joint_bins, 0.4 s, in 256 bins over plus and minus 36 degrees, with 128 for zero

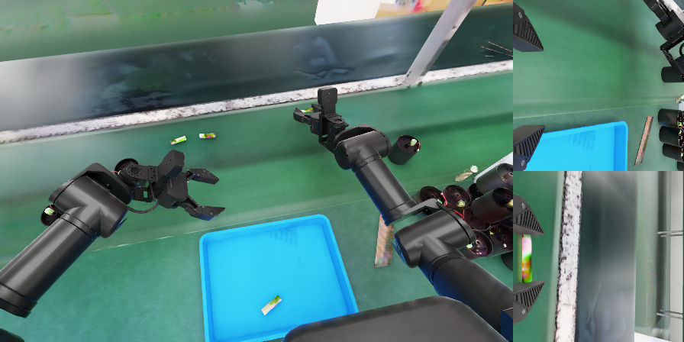R joints -42 -16 21 -57 -27 27 -4, 771 -234 69, 87 8 -49, 9 -100 0, 57. L joints -64 58 -76 -93 41 14 -53, 467 114 107, 4 -75 -66, -100 -5 0, 87. Camera 142 73 784, 49 -10 -87, -19 -98 0

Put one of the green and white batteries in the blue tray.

126 121 138 120 113 132 120 39 128 128 128 128 128 128 128 209
